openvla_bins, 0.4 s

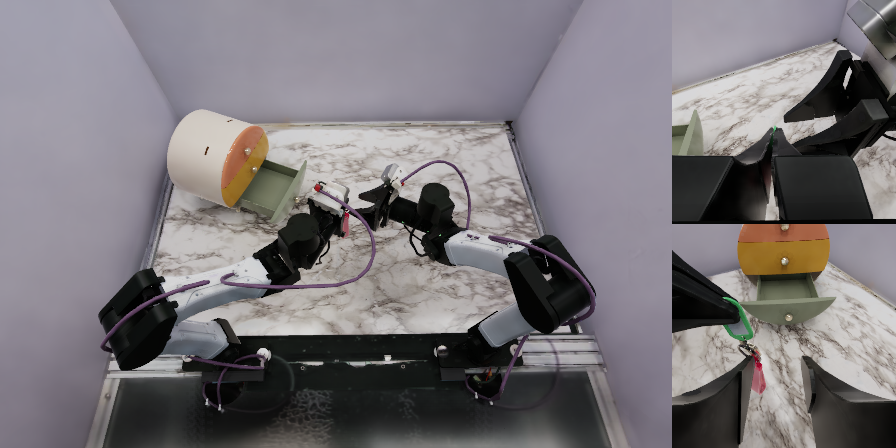R 56 -52 904, -89 -36 26, 45 -78 45, 49. L 17 -54 842, 47 -75 46, 88 41 -23, 2. Camera 954, 0 -50 -87

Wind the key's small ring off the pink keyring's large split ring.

128 128 128 128 128 128 144 128 128 128 128 128 128 0
